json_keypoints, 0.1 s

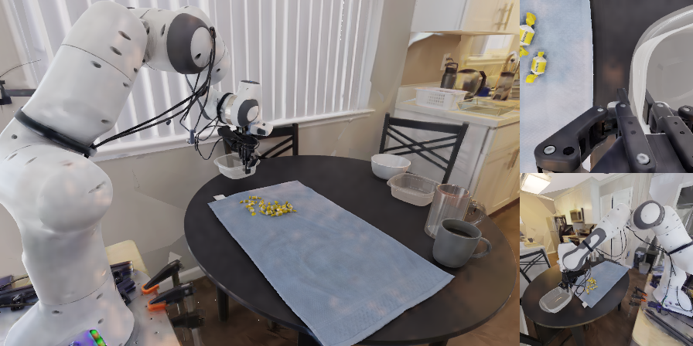R 590 395 83, 3 15 -99, 7 99 15, 17. Camera 58 -499 528, 51 76 -40, 83 -55 0
{"arm": {"points": [587.0, 377.3, 202.0, 588.9, 376.7, 80.6, 591.5, 413.1, 86.0]}}

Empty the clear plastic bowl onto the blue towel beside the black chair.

{"arm": {"points": [576.1, 388.2, 172.0, 577.5, 404.5, 52.6, 579.1, 424.4, 57.1]}}
